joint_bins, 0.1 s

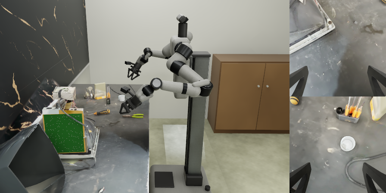R joints 41 63 53 -145 55 63 -23, 404 -318 204, 53 25 -81, 42 -91 0, 75. L joints 50 54 61 -140 41 46 -44, 389 361 203, 64 -33 -70, -46 -89 1, 89. Torso joints 705. Base. Camera 249 1881 842, 2 -94 -34, -100 -2 0

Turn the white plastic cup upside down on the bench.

128 128 128 128 128 128 128 213 128 128 128 128 128 128 128 252 128 132 128 128
